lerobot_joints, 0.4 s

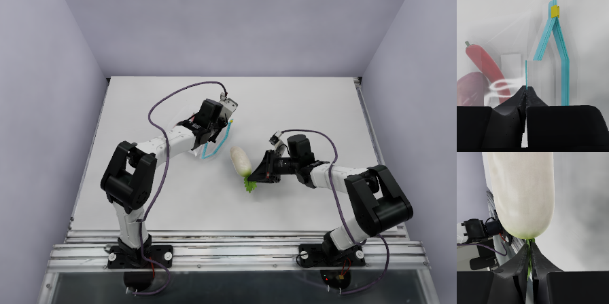R joints 22 89 34 14 -46 46, 242 -55 85, 20 86 -47, 9 -49 -87, 4. L joints -32 107 74 -12 -11 11, 429 83 96, 69 -21 -70, -51 -82 -26, 1. Camera -170 29 967, 50 -1 -86, -1 -100 0
{"right_j1.pos": 22.1, "right_j2.pos": 88.7, "right_j3.pos": 33.6, "right_j4.pos": 14.0, "right_j5.pos": -46.2, "right_j6.pos": 45.9, "right_grip.pos": 5, "left_j1.pos": -32.2, "left_j2.pos": 107.4, "left_j3.pos": 74.1, "left_j4.pos": -12.2, "left_j5.pos": -11.1, "left_j6.pos": 10.6, "left_grip.pos": 2}

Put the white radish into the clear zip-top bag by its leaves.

{"right_j1.pos": 22.1, "right_j2.pos": 95.3, "right_j3.pos": 29.7, "right_j4.pos": 35.3, "right_j5.pos": -48.7, "right_j6.pos": 63.1, "right_grip.pos": 0, "left_j1.pos": -32.4, "left_j2.pos": 107.7, "left_j3.pos": 74.2, "left_j4.pos": -11.9, "left_j5.pos": -13.3, "left_j6.pos": 11.0, "left_grip.pos": 0}
